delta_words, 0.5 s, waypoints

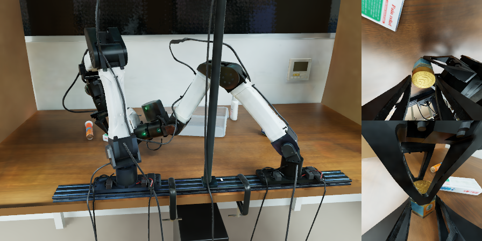R -235 452 944, -89 35 30, 32 1 95, 40. L -250 422 948, 33 94 -12, 94 -33 -1, 40. Camera 511, 0 37 93, 100 0 0

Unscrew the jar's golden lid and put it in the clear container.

R right 1 down 2 away 1 tipaway 0 close 40 L left 2 up 6 away 2 tipnear 21 ccw 63 tipleft 8 close 40
